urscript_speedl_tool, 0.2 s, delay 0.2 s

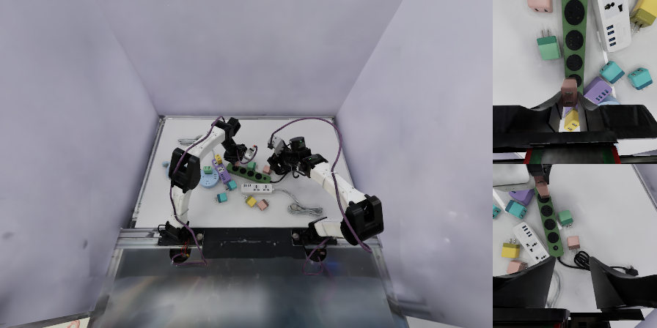R 141 780 484, -57 65 50, 57 -13 81, 63. L -53 849 531, 41 90 -14, -36 2 -93, 27. Camera 944, 0 86 52, 100 0 0

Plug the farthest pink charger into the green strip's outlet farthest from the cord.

speedl(in_tool([0.000, 0.000, 0.000, 0.00, 0.00, 0.00]), a=5) # right
rq_move(68) # right
speedl(in_tool([-0.013, 0.003, 0.027, -0.05, -0.01, -0.02]), a=5) # left
rq_move(255) # left
